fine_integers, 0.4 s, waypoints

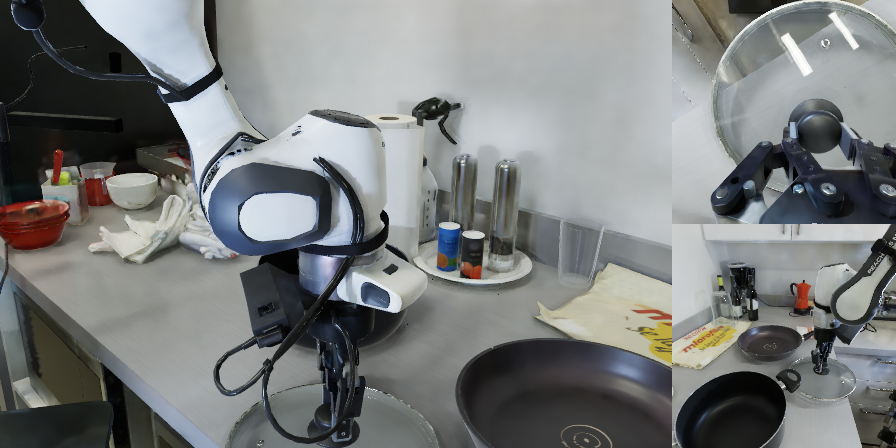R 457 62 57, -3 0 -100, 1 100 0, 46. Camera 319 -524 504, 21 92 -34, 97 -23 0
45651,6219,5660,-99,-31164,-10,4598

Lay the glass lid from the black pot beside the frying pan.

46011,6008,5228,-61,-31401,4,530
